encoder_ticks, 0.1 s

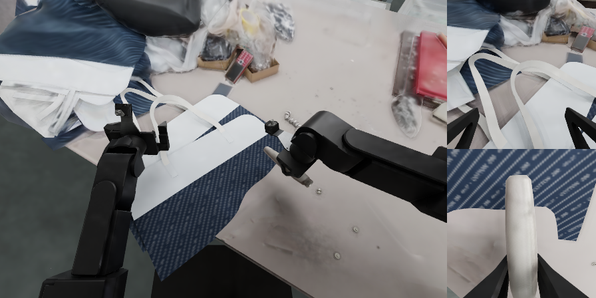R joints -36 40 67 -111 -48 -21 89, 439 -163 80, 2 0 -100, 67 -74 1, 30. L joints -5 -5 1 105 6 0 -32, 550 225 111, 93 -2 -37, -2 -100 1, 99. Torso joints 60. Base. Camera 217 24 553, 51 -2 -86, 0 -100 3
1636,2504,2814,782,1504,1812,3059,30,1989,1989,2054,3247,2112,2048,1688,99,60,0,0,2048

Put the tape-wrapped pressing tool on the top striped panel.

1560,2412,2888,847,1478,1761,3059,0,1989,1989,2054,3247,2112,2048,1688,99,60,0,0,2048
